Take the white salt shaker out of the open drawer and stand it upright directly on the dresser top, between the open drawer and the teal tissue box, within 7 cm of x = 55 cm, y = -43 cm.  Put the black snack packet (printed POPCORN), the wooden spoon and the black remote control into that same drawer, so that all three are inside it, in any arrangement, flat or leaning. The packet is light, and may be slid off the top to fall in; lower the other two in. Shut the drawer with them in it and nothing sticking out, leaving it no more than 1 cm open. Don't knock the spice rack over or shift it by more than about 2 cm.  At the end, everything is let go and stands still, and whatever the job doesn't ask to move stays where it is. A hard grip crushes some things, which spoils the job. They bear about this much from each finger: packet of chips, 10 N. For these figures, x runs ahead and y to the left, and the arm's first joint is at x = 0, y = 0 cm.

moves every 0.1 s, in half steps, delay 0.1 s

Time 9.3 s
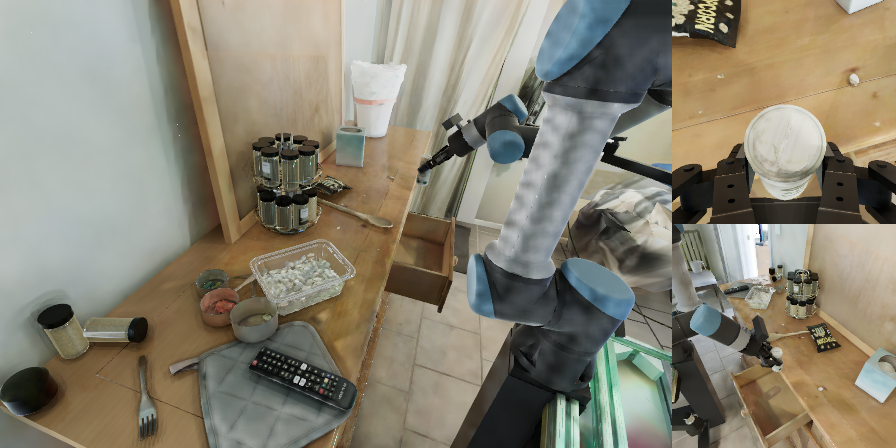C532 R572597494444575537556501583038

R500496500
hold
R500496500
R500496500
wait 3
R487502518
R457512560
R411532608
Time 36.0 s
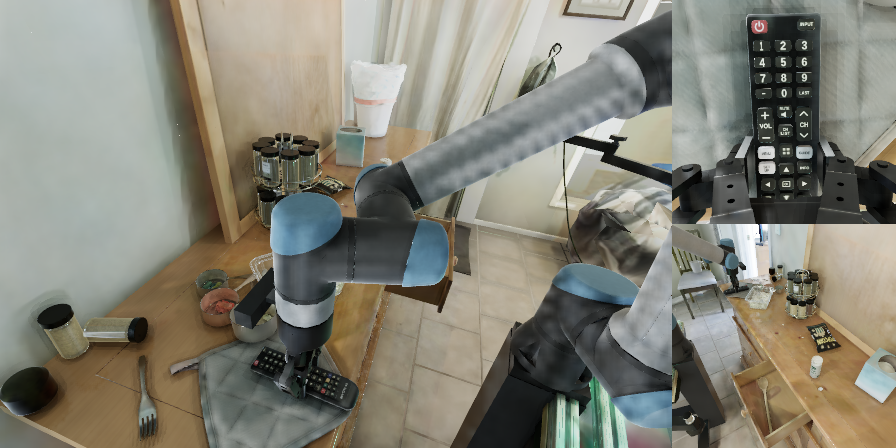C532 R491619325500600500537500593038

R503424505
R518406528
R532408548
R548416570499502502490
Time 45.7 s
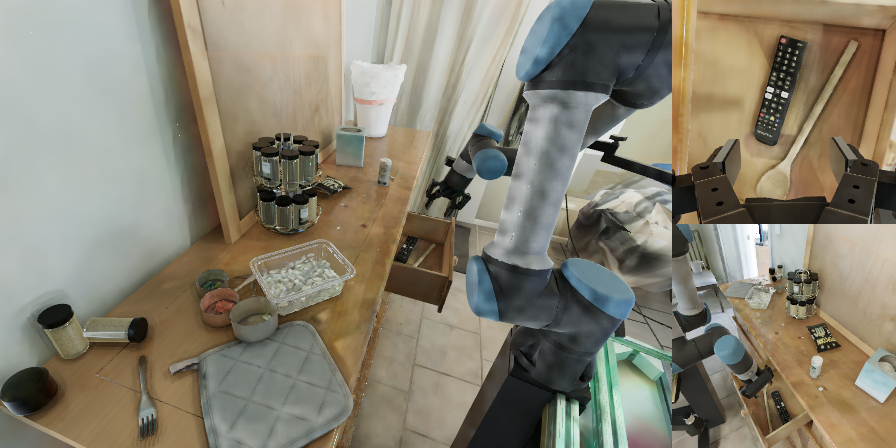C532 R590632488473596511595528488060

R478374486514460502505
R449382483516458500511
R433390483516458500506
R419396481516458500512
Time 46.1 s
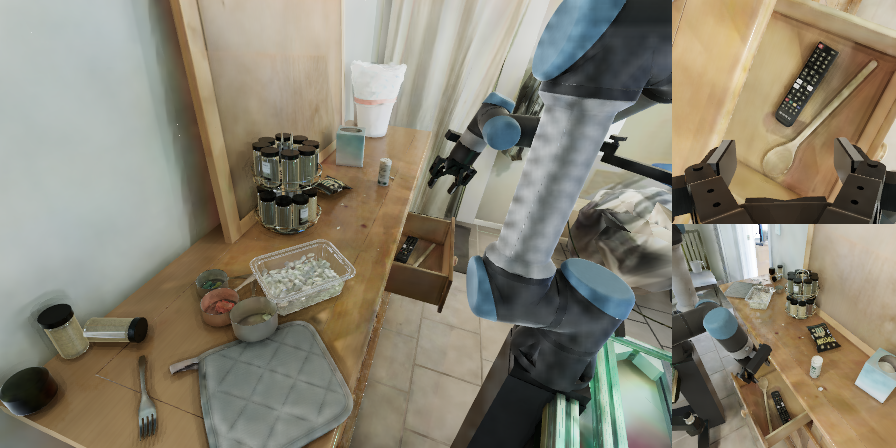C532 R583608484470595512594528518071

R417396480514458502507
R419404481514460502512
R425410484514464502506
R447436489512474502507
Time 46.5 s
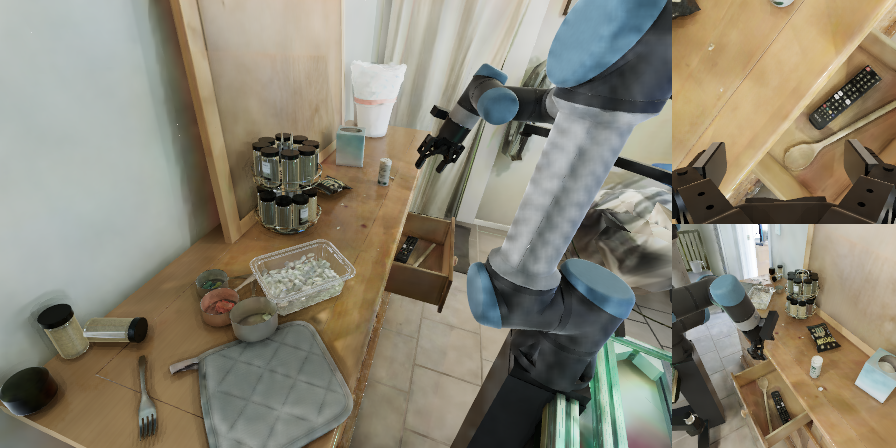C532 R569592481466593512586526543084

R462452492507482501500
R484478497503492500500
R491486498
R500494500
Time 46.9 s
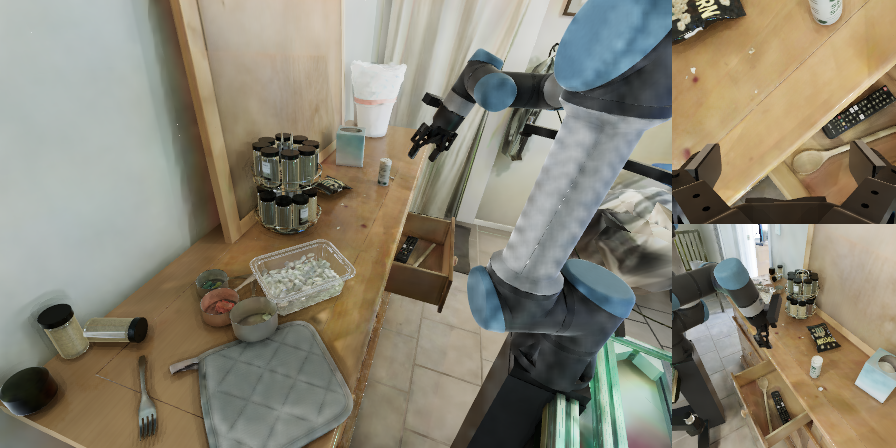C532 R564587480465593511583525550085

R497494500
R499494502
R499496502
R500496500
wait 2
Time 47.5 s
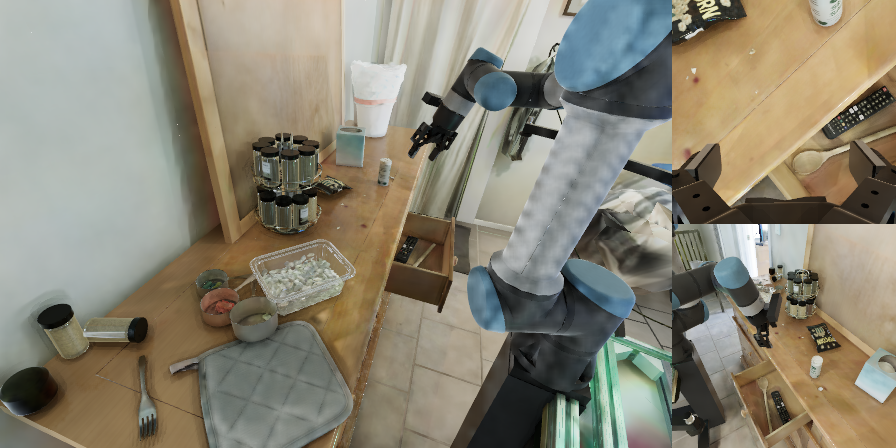C532 R564586480465593512583525551085

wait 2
R487502512503496500500
R453506544507488498500
R398518584514476496500
R338536612521464494500
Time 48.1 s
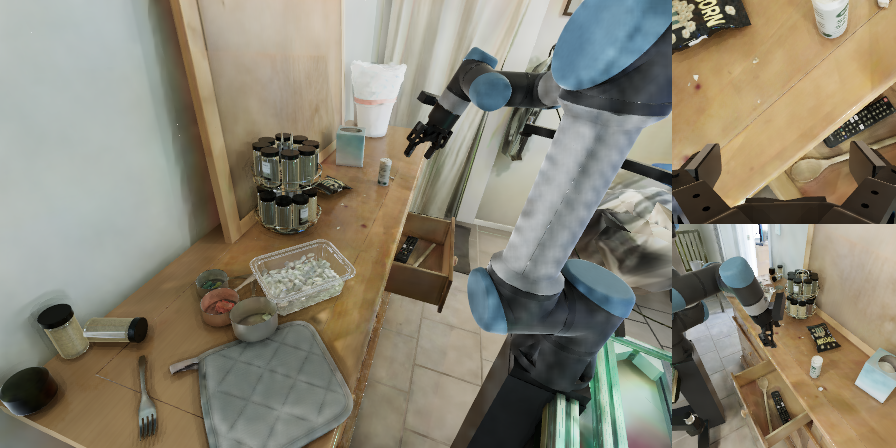C532 R556587487465593513579522557085

R284558619528458495500
R245578604529454496500
R227594573528456498500
R237598539524460499500
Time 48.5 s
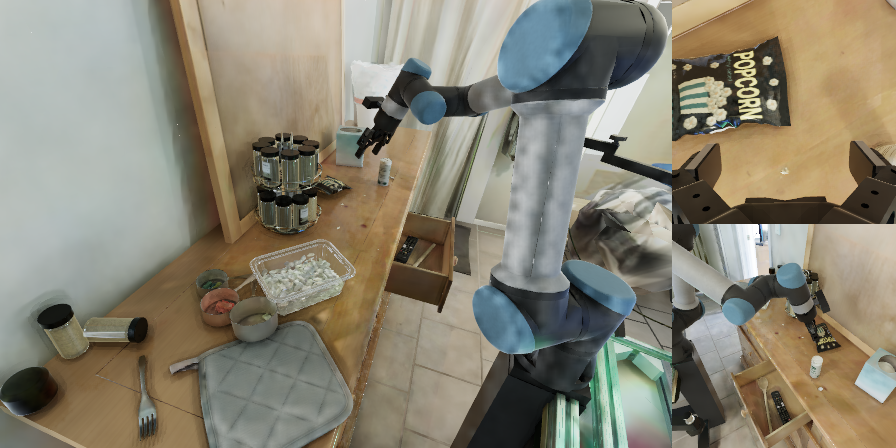C532 R513599506463591520561508579085

R281590511520468501500
R357564499514478502500
R436534496506490500500
R483512499
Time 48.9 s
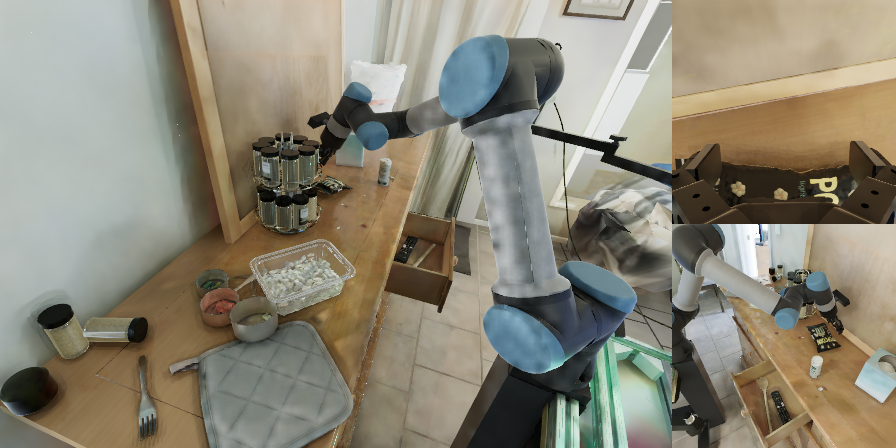C532 R483611507458588522548500588085

R500504500
R500506500
R500506500
R500506500
R500504500
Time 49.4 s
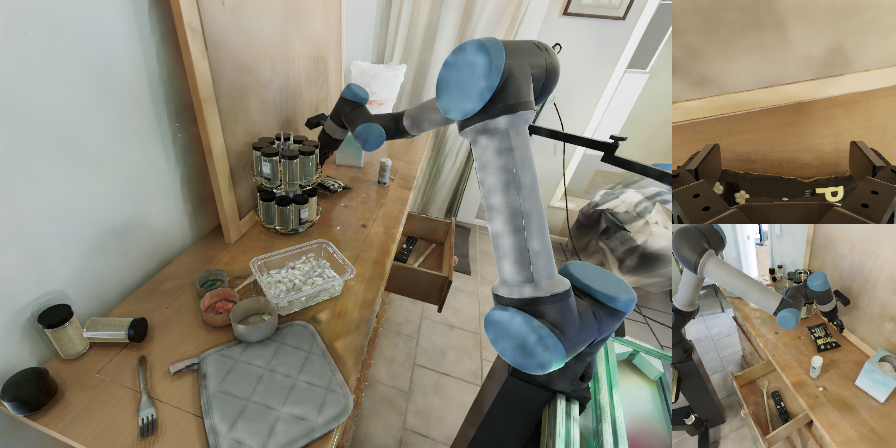C532 R483611507459588522548500588085

hold
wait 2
R497510500
R496518502
R493528502
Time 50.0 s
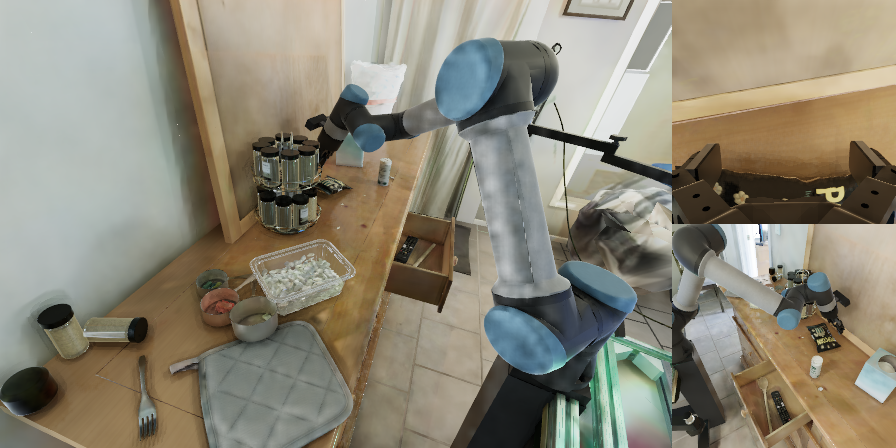C532 R483612507459589522548500588085

R494532500
R494534500
R494534500
R493534502
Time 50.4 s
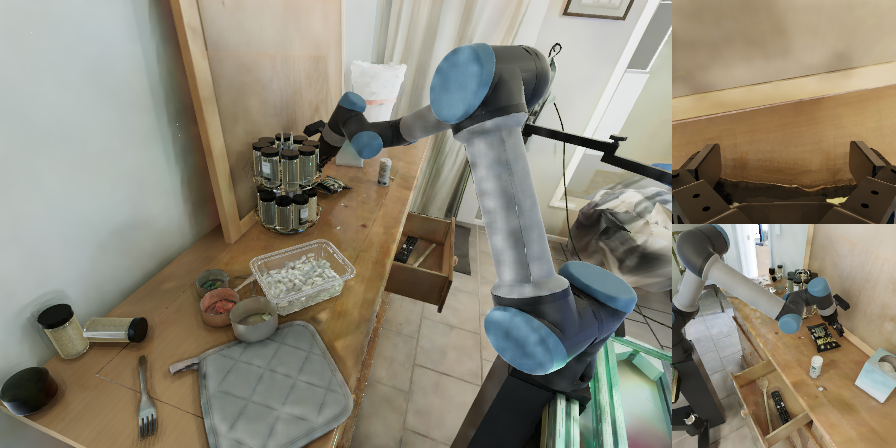C532 R482618508459588522548500588085

R494534500
R498532499
R503530497
R514522493
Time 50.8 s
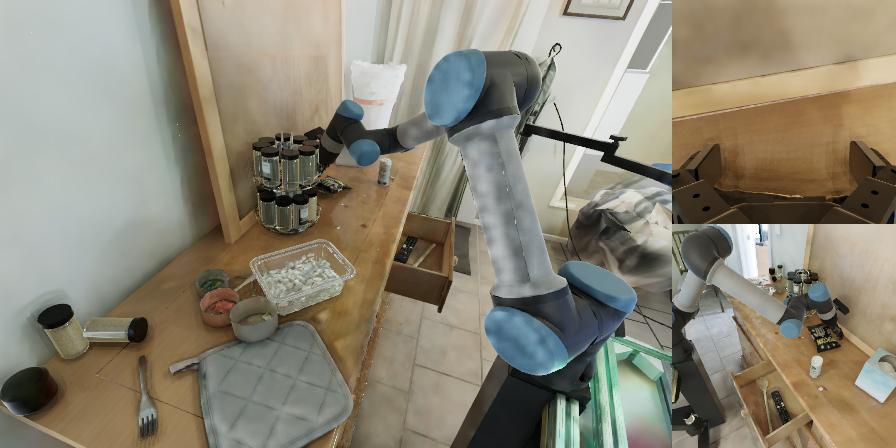C532 R481623508459588522548500588085

R525512489
R532504487500498500500
R532498487
R533494489
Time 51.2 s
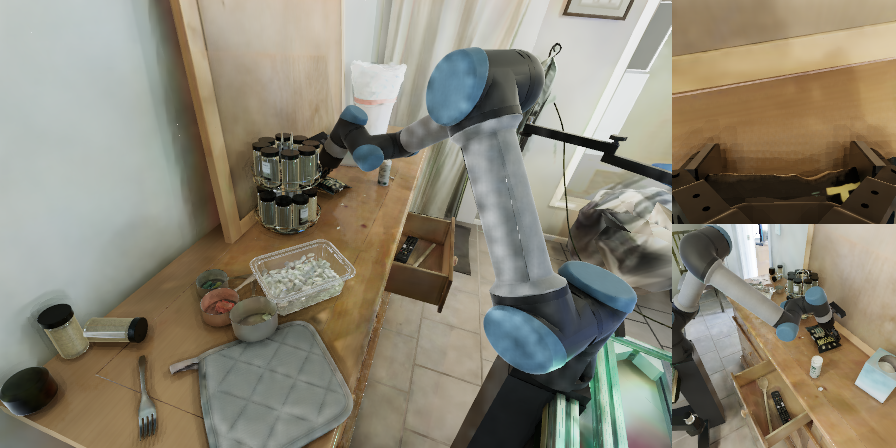C532 R485626506459589522547500588085

R533492489
R533492489502498501500
R532494490
R532492490
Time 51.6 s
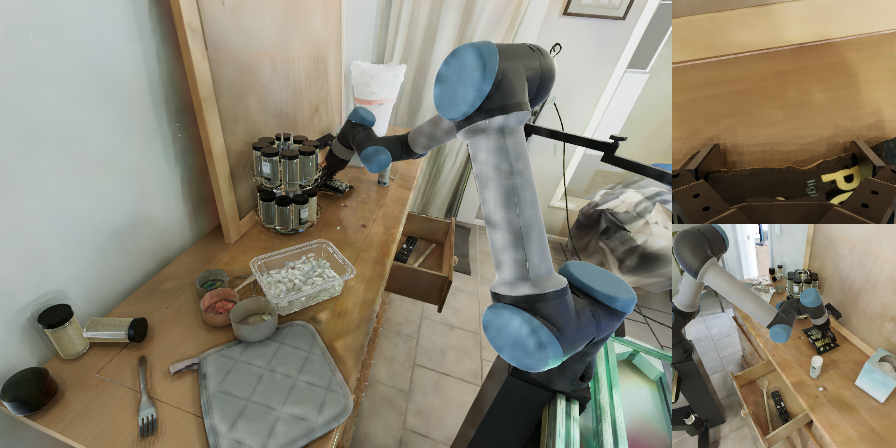C532 R490626504459589521546500589085

R532492490
R533492489502498501500
R533492489
R533492489
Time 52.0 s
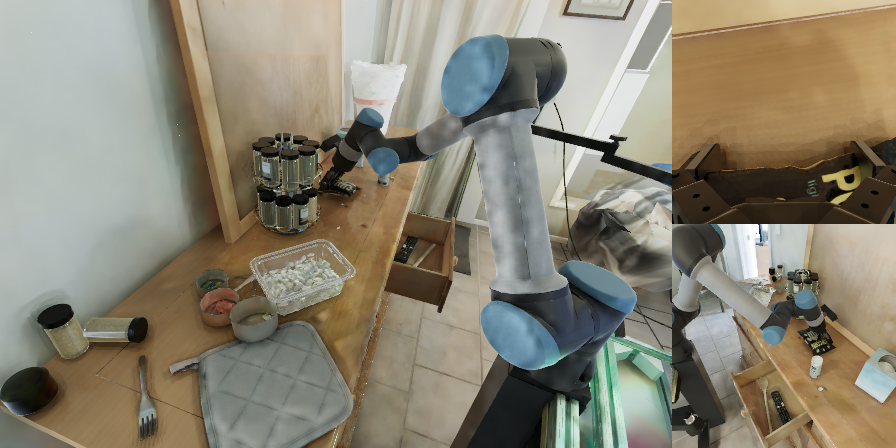C532 R496626501459589521545500589085

R533492489500498500500
R533494489
R533492489
R532494487
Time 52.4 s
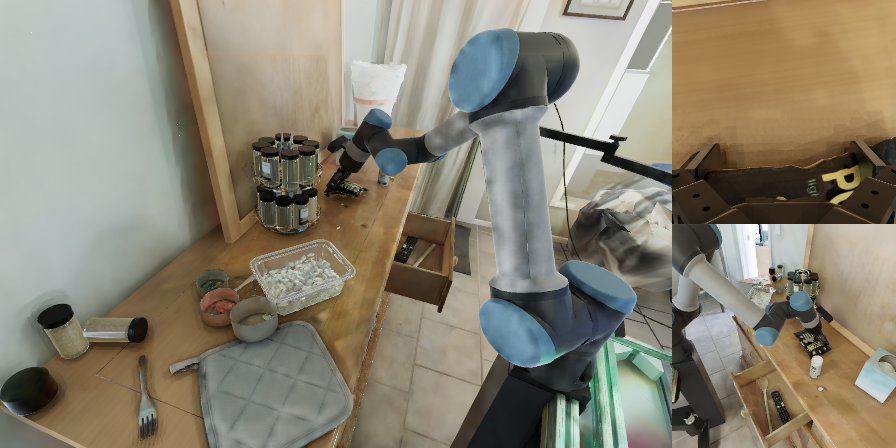C532 R502626499459589520544500590085

R533492489500498503500
R533494489
R533492489
R532492487
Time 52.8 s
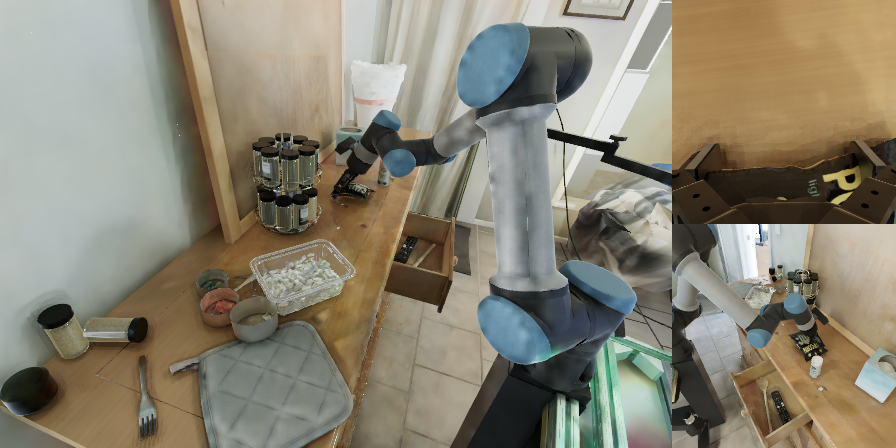C532 R507626497458588520543501590085

R533492489502498501500
R533494489
R533494489
R532494487
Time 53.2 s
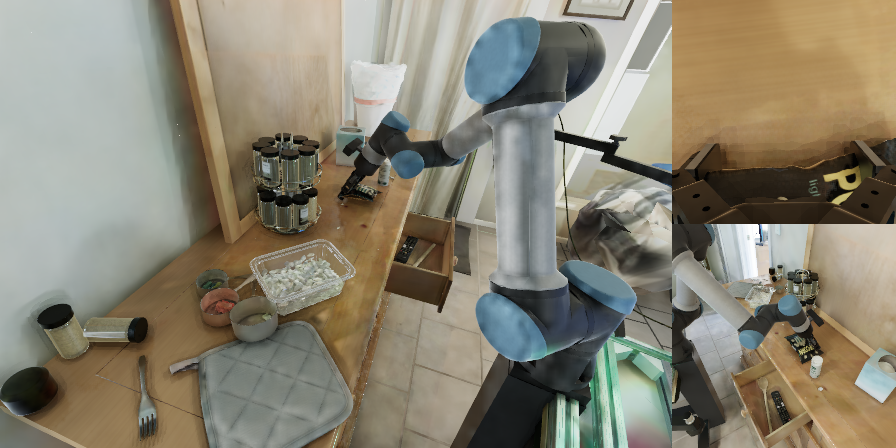C532 R513626495457588519543501590085

R532492487500498500500
R530494489
R532494490
R533494489
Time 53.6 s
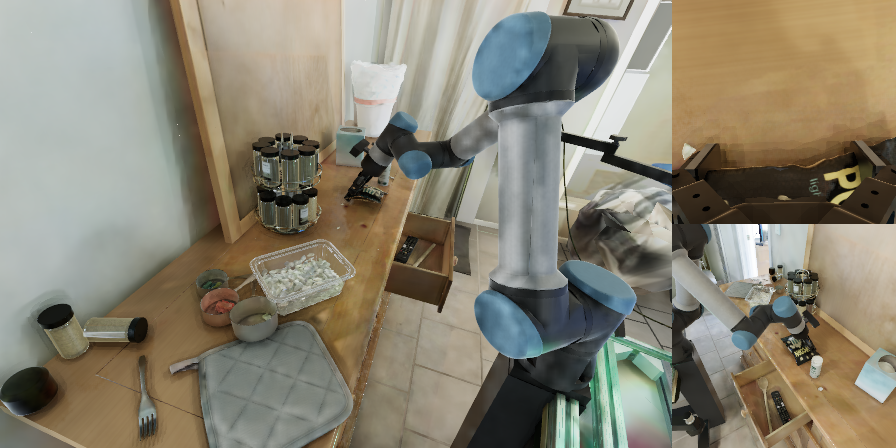C532 R518625493458589519542501591085

R533494489502498501500
R532494487
R532494487
R532494487
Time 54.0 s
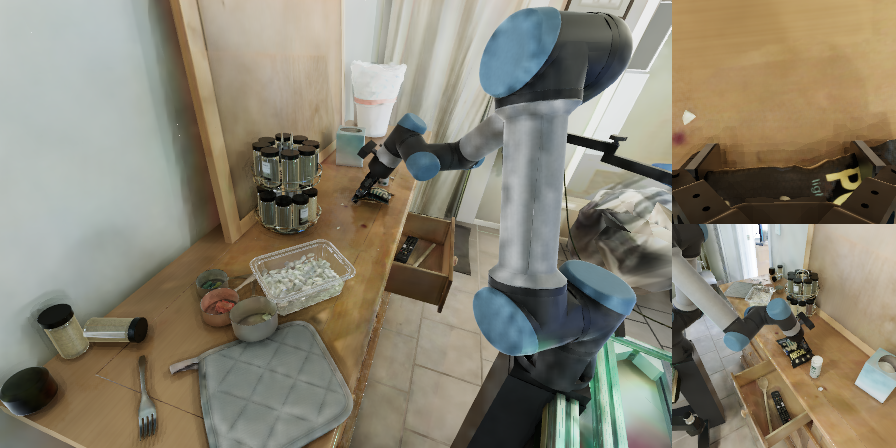C532 R523625491457588519541501591085

R533494489500498500500
R533494489
R533494489
R532496487502498501500
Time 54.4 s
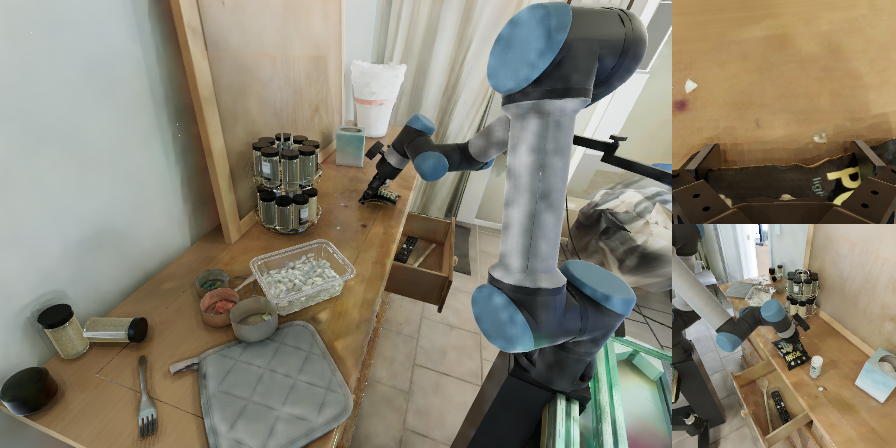C532 R529625488457589518540501592085

R532496487
R533494486
R533494486
R532496487
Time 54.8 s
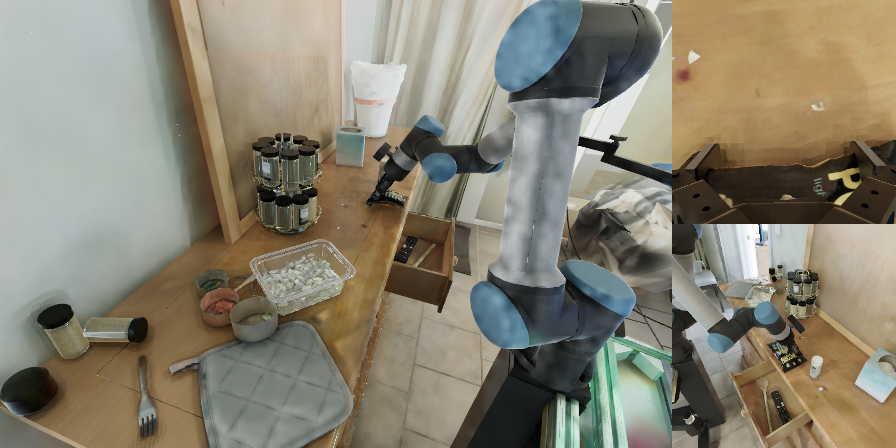C532 R535625486457588518539500592085

R532496487500498500500
R532496487
R533496486
R532496487
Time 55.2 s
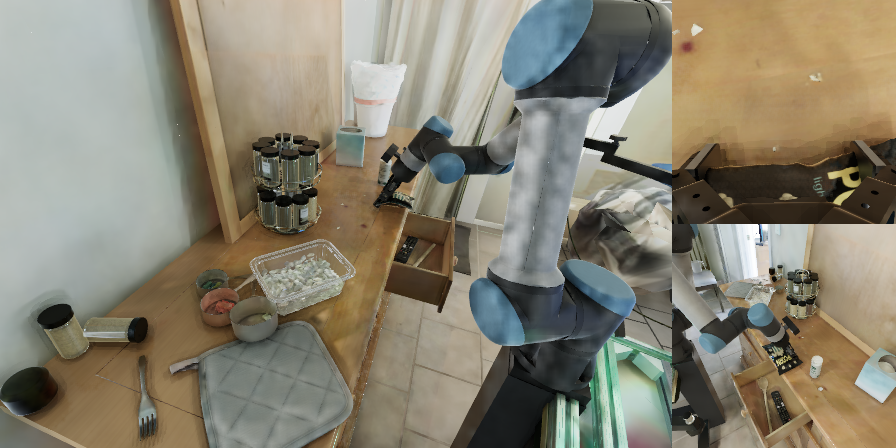C532 R540625484457589517538500592085

R532496487502498501500
R532496487
R533496486
R533496486
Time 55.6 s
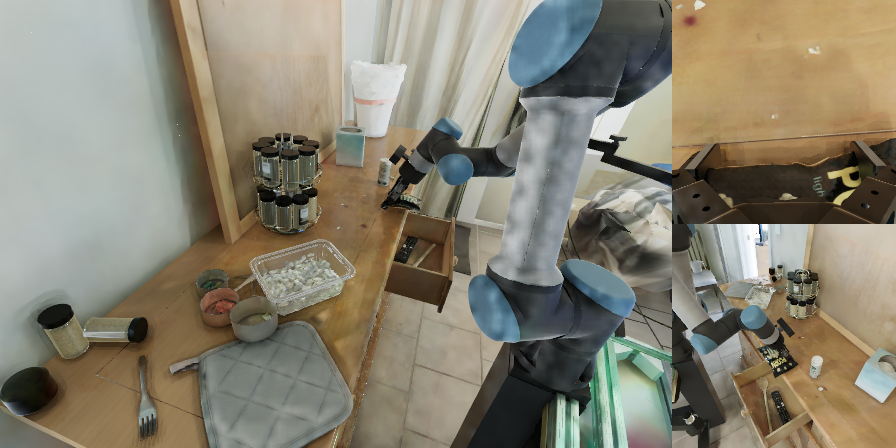C532 R546625482457588518537500593085

R532496487
R532498487
R532496487
R533498489
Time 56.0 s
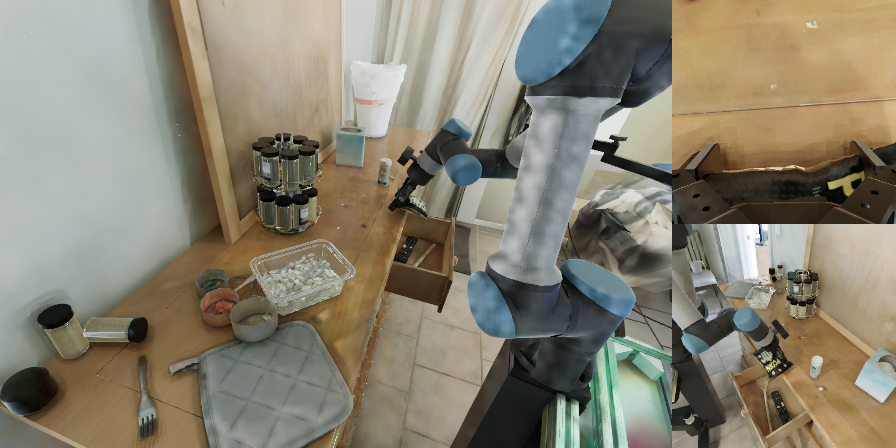C532 R551625480457588518537500593085

R533496489
R532492490
R530486489
R529482490500498503500
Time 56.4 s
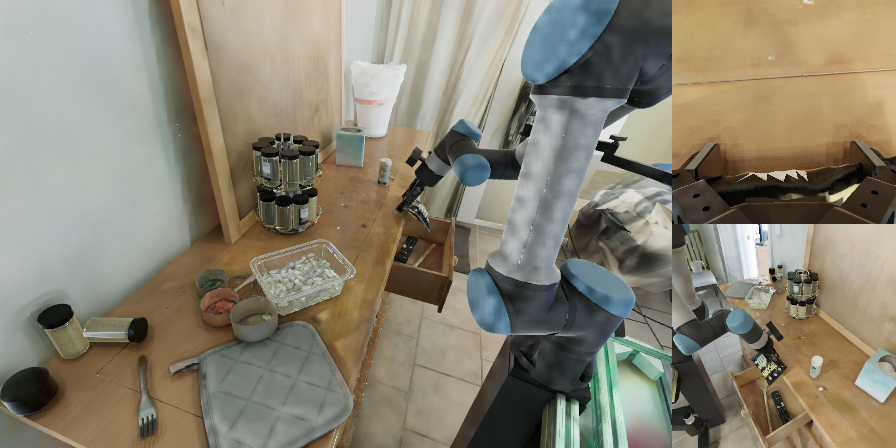C532 R557624478457588517537500593085

R529482490
R521486494
R547464487502498504500
R576442481503496505500
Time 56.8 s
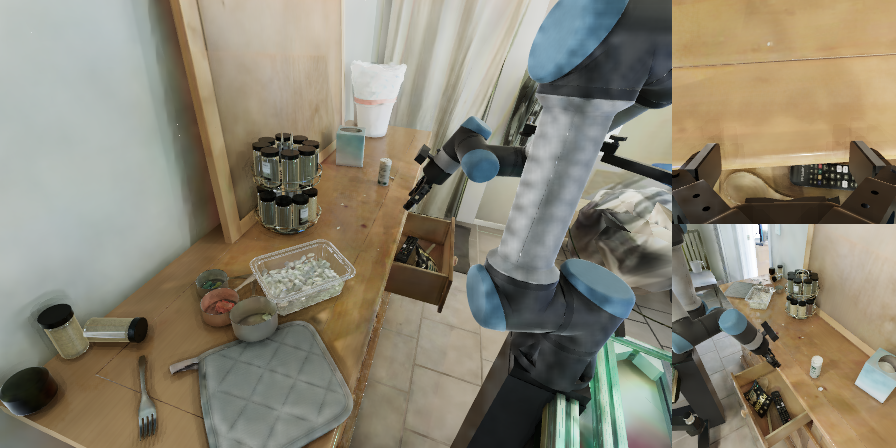C532 R561622477455588517536500593085

R604418476504496508500
R604418476504496508500
R597422478504496508500
R592428481503496505500
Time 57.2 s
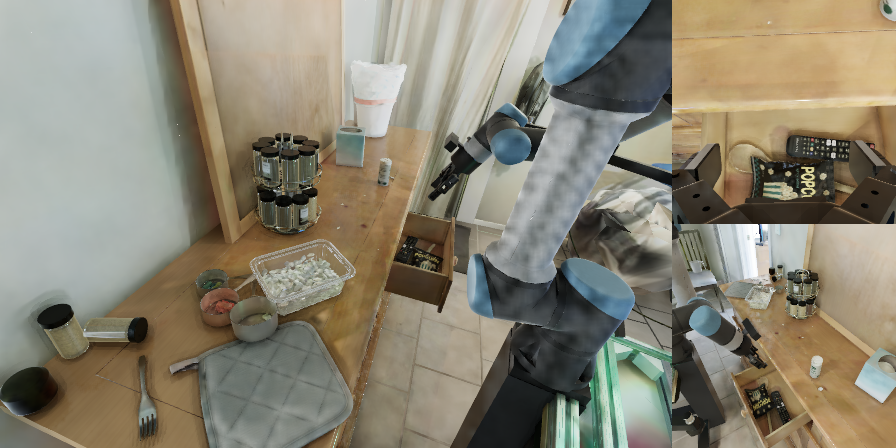C532 R578609473451586517534501594085

R566446487
R546460492503498503500
R519480496
R511490499
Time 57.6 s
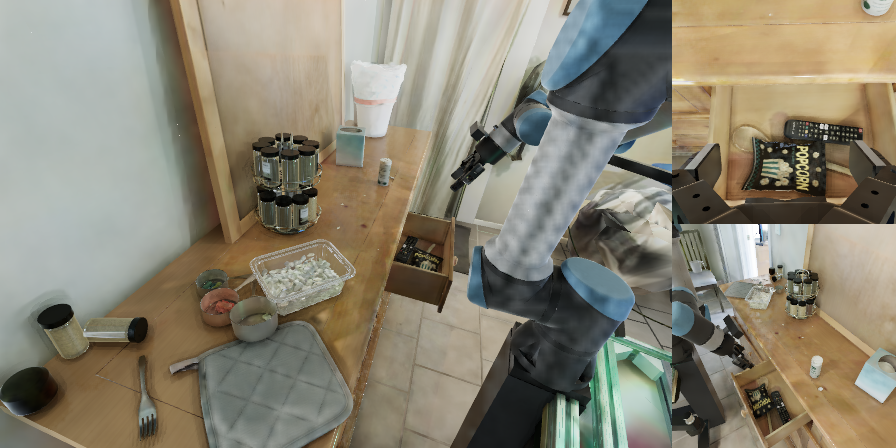C532 R590600470448584517532501595085

R502496501
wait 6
R506510505
R521540518
R543586536
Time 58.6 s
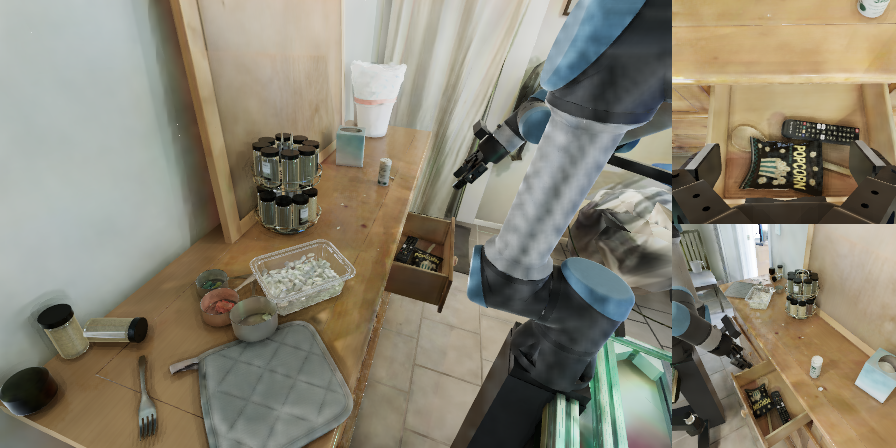C532 R591601472449584518532500595085

R563632546
R577670542
R582696527497500503500
R579712509
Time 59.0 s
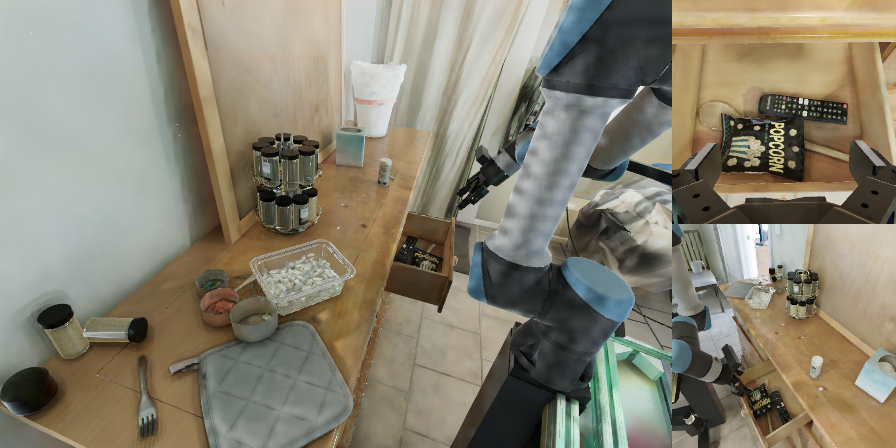C532 R602624479448584518532499595085

R570712488499500504500
R554702470
R540680455500500503500
R523650451
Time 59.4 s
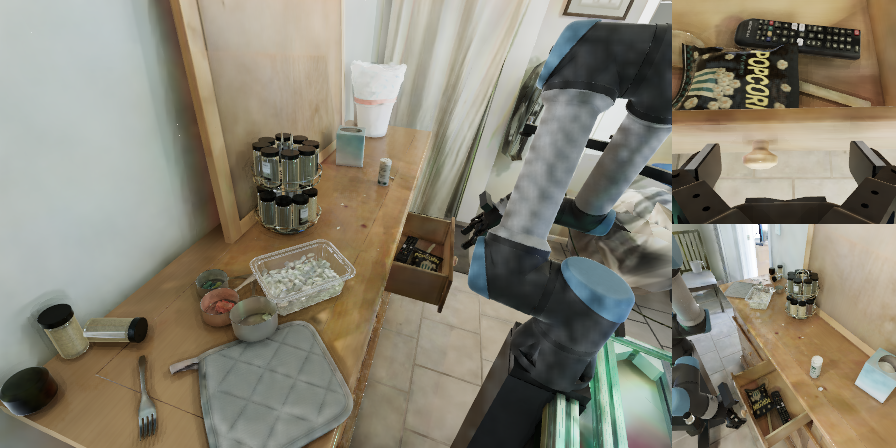C532 R615665477447583518532500595085

R513612453500500503500
R504570467
R501532483
R498510493
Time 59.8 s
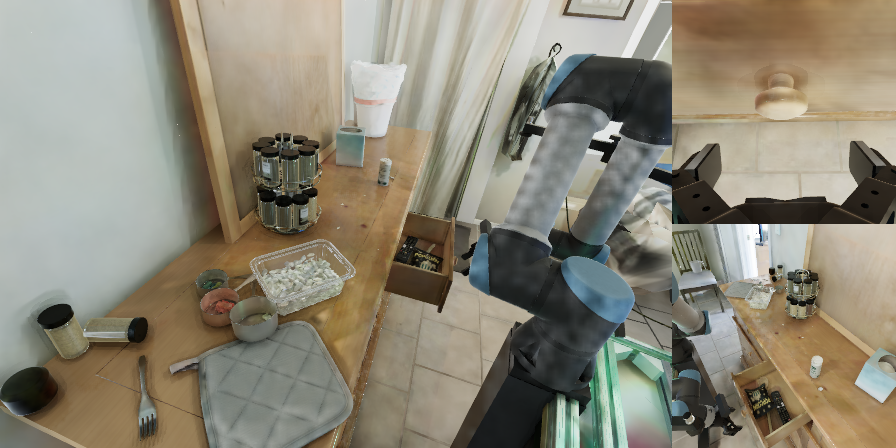C532 R618680471446582519532499595085

R497504495
R497504495
R498504496
R498502496
R498502496
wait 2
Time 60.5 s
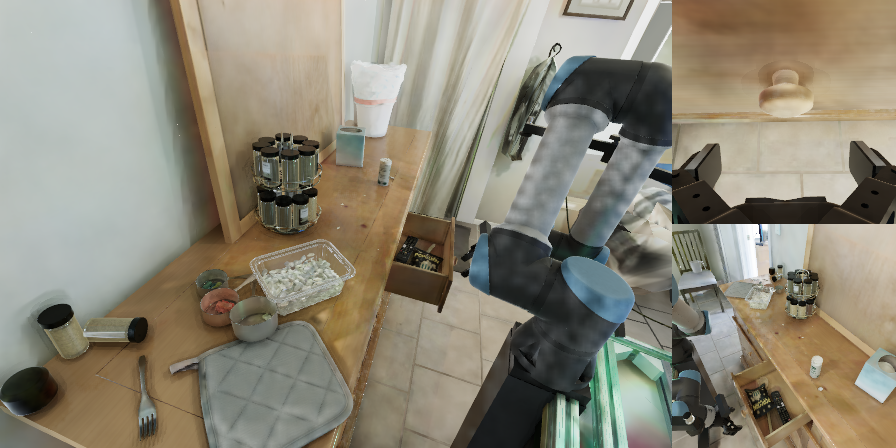C532 R617680470446582518532500595085

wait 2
R492500504500500503500
R482500506500500506500
R473502511502500507500
R470502511504500508500
R467502514504500508500
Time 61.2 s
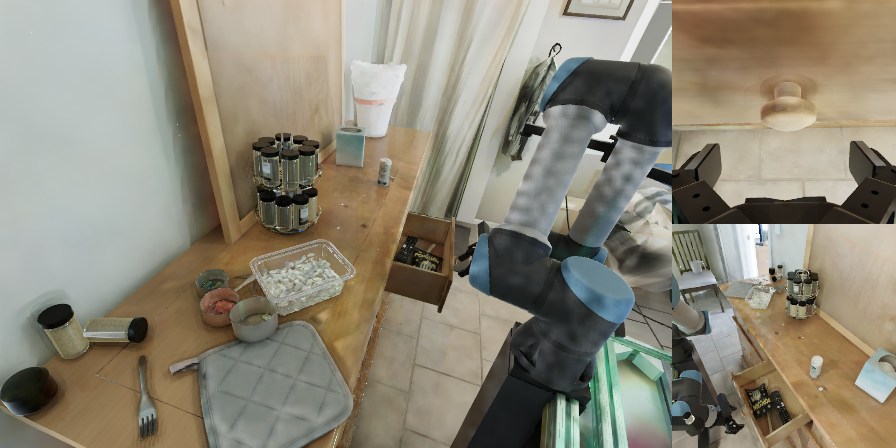C532 R613681471443580519532500595085

R467500514504500508500
R467500514504500508500
R468500513504500508500
R467500514504500508500
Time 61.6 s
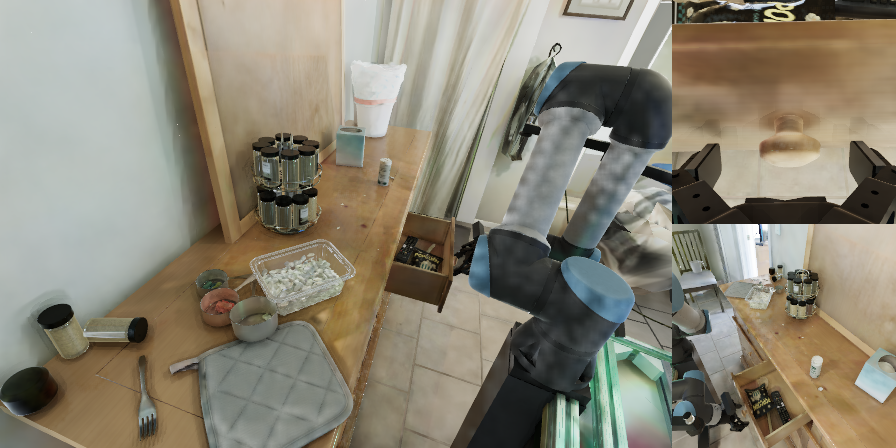C532 R608681473439576520532500595085

R467500514504500508500
R467500514504500508500
R467500514504500508500
R464500514504500508500
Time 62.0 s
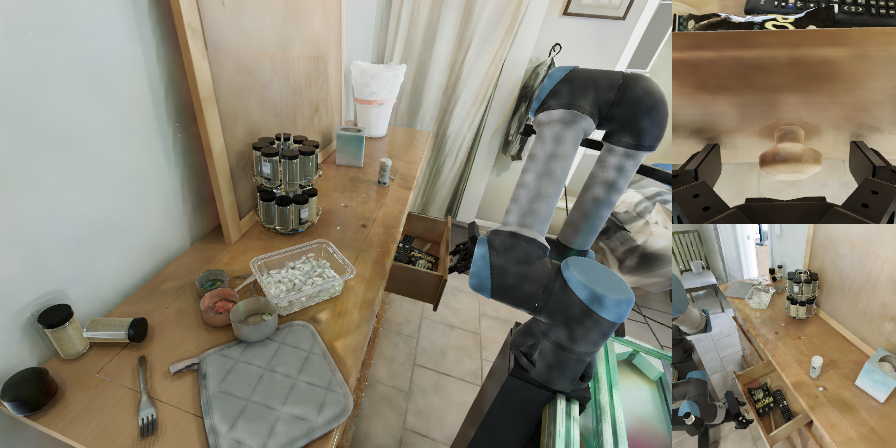C532 R602681475435573522532500595085

R464500514504500508500
R466500513504500508500
R467500514502500507500
R467500514502500507500
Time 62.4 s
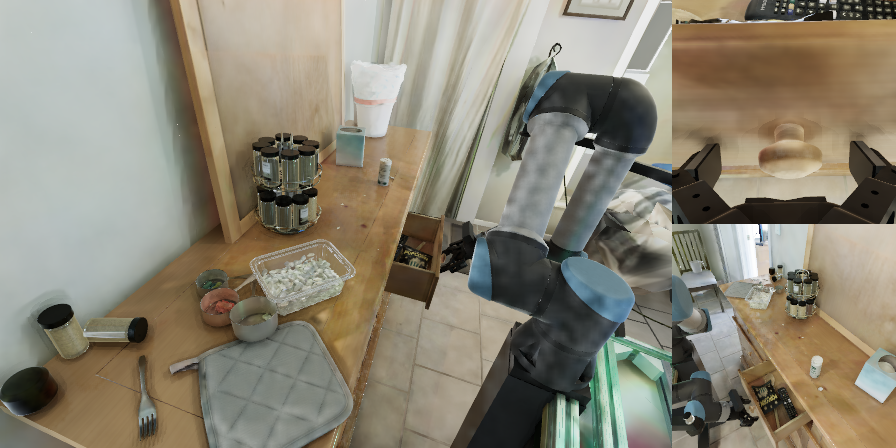C532 R596681477432569523532500595085

R467500514502500507500
R466500513504500508500
R466500513504500508500
R466500513504500508500
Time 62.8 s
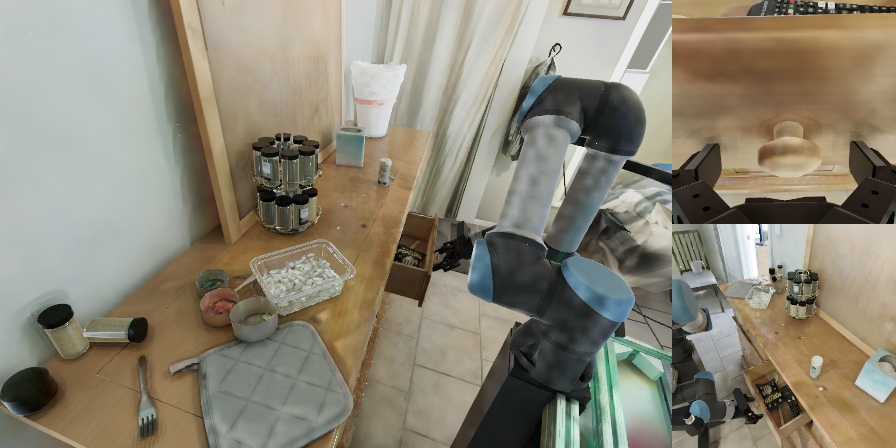C532 R591681479429566524532500595085

R466500513502500507500
R466500513502500507500
R466498513
R466498513502498504500
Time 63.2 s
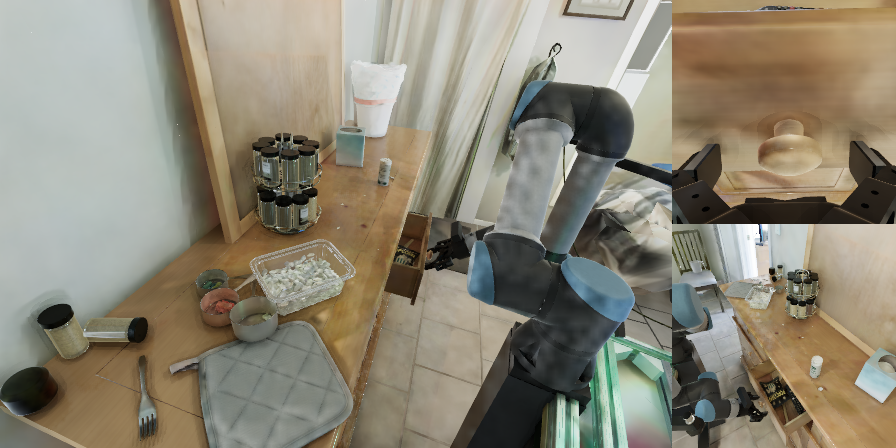C532 R585681481426563525533500595085

R466498513502498504500
R466500513
R466500513502500504500
R466500513
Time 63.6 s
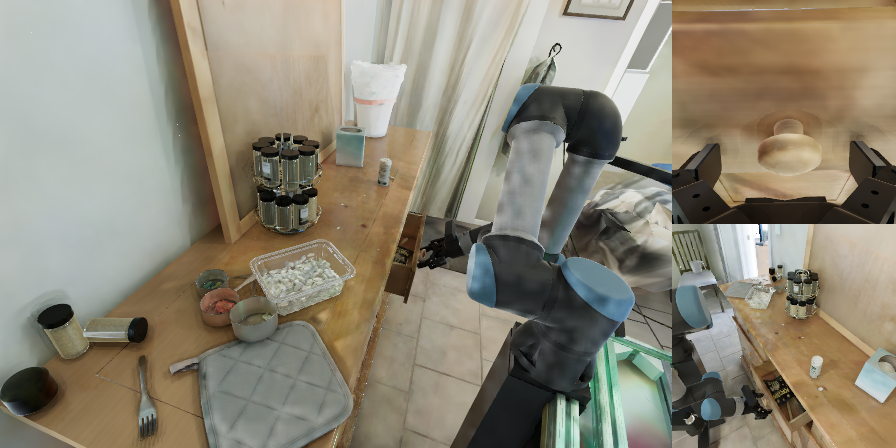C532 R580681483425561525532500595085

R466500513502500504500
R466500513
R466500513502500504500
R466498513
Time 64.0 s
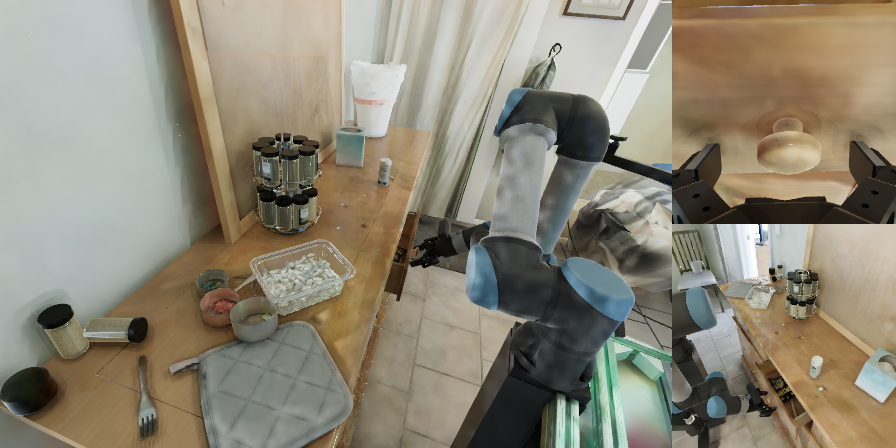C532 R575681485424560526532500595085

R466498513
R466498513
R466500513
R466500513
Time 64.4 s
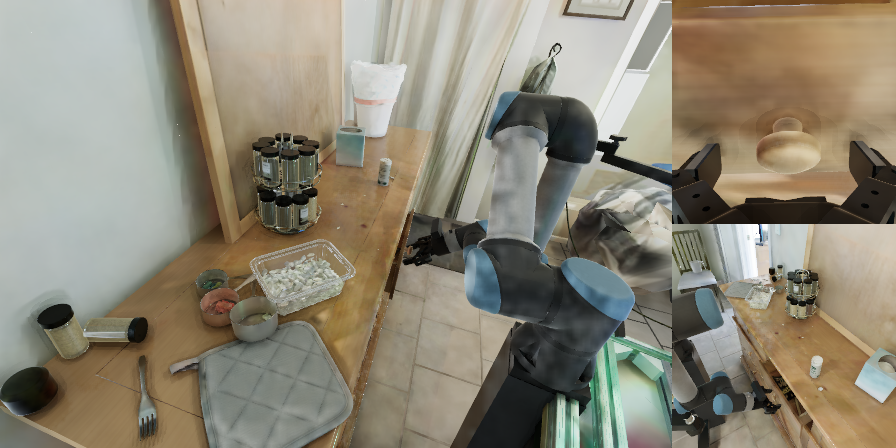C532 R568681487424559526532500595085

R466500513
R467498511
R468498510
R478498508
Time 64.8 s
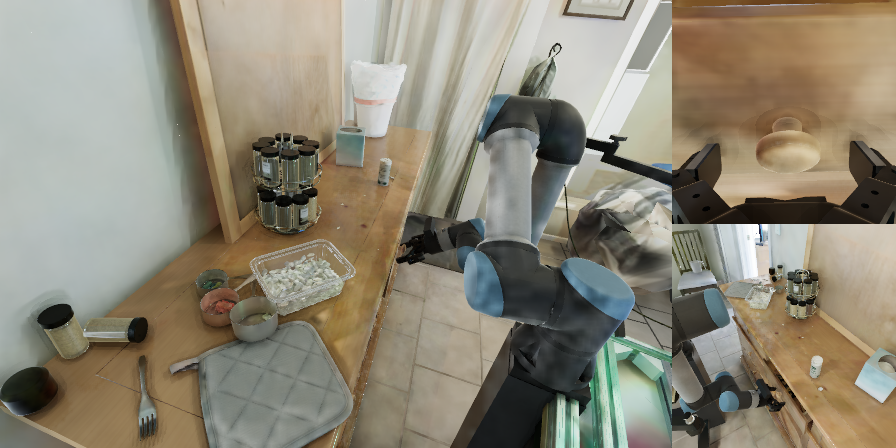C532 R563681489424559526532500595085

R478500508
R478500508
R475500508
R478500508
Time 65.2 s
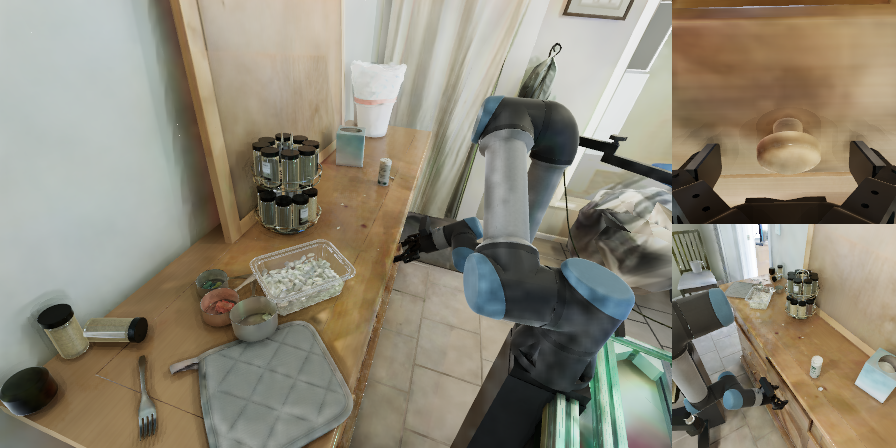C532 R560681490424559526532500595085

R481500507
R482500506
R485500506
R488500505
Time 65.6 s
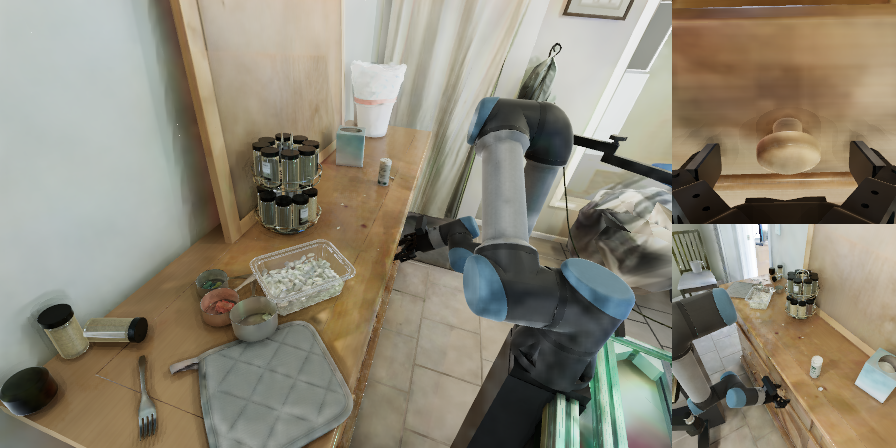C532 R557681491424559526532500595085

R488500505
R486500504
R486500504
R489500504
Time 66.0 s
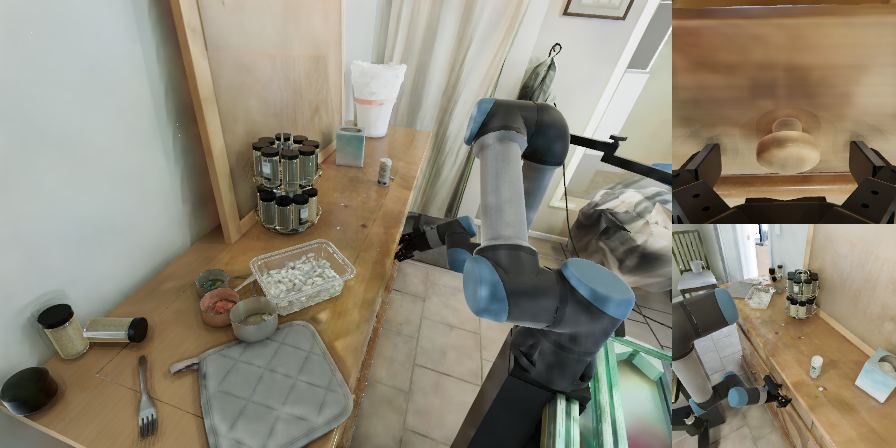C532 R555681491424559526532500595085

R489500504
R489500504
R489500504
R490500502
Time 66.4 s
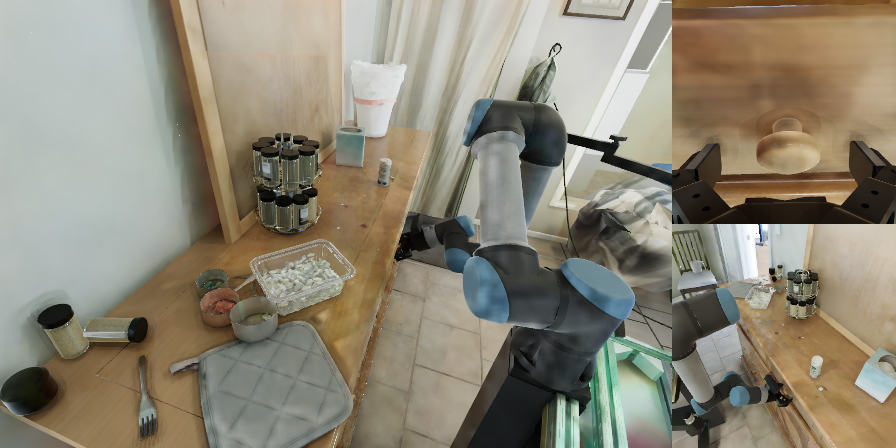C532 R554681492424559526532500595085

R492500504
R492500504
R492500504
R490500502
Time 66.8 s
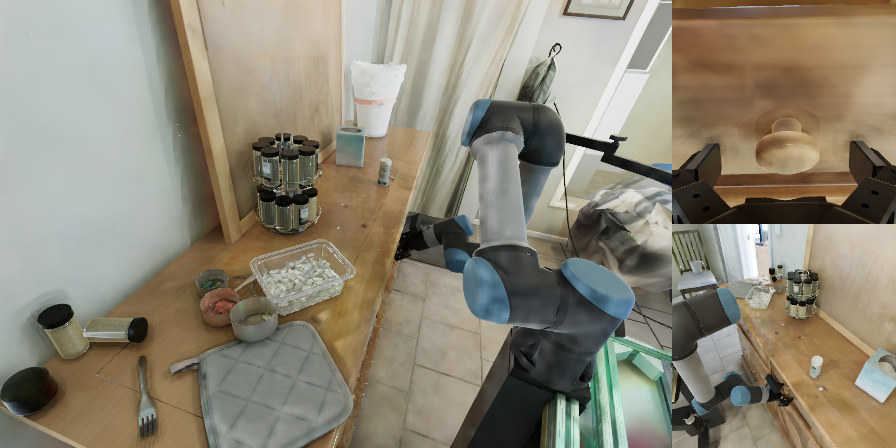C532 R553681492424559526532500595085

R490500502
R490500502
R490500502
R490500502
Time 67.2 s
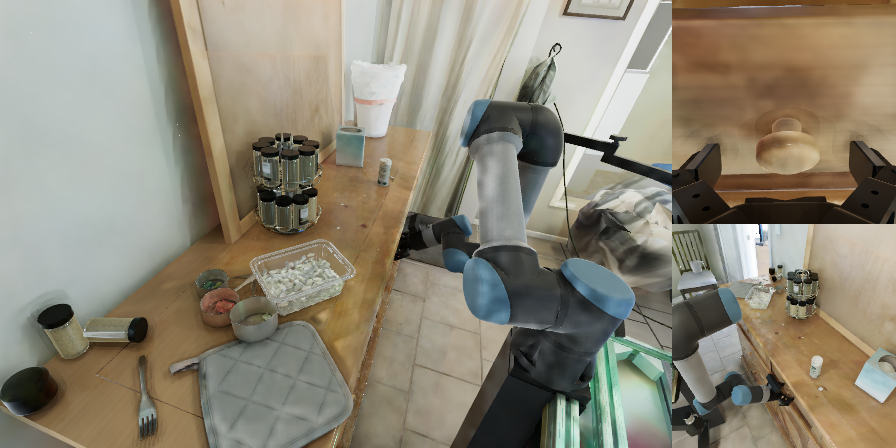C532 R552681493424559526532500595085

R490500502
R493500502
R496498502
R496498502
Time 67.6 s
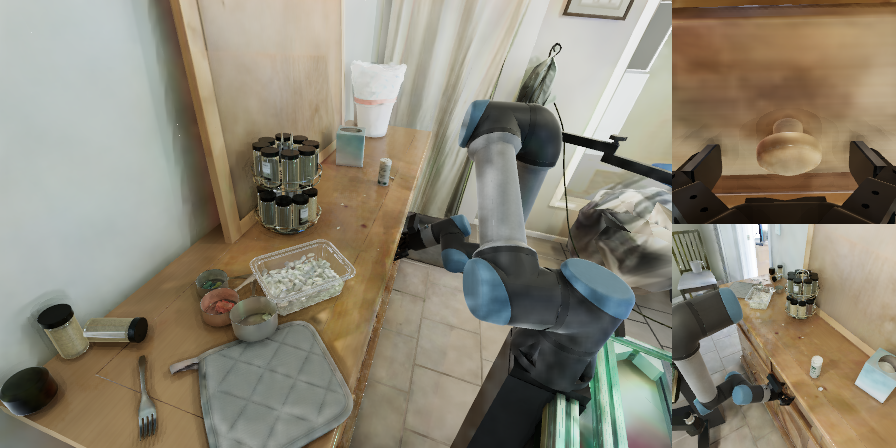C532 R551682493424559526532500595085

R496498502
R496498502
R496498502
R496498502
R496498502
R496498502
R506490500
R515482494
R543460486
R562442479
R577428476
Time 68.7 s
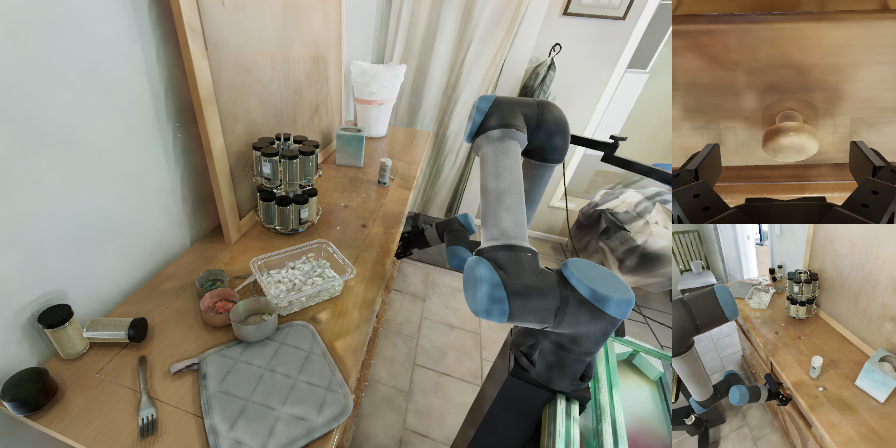C532 R558676490424559526532501595085

R577428476
R558444484
R540462489
R515482497
